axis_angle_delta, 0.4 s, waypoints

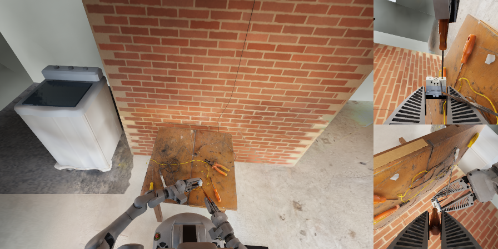R 376 -111 147, 91 36 -21, -15 75 64, 23. L 501 -56 133, 46 -84 -29, -30 16 -94, 39. Camera -93 46 1293, 70 -2 -71, -1 -100 2

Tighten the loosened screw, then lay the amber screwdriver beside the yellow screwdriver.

right rotation: 0.91 0.35 -0.22 20.5; gripper: 1.3
left position: 0.1 0.0 0.0; rotation: -0.75 0.63 -0.22 0.3; gripper: 2.9
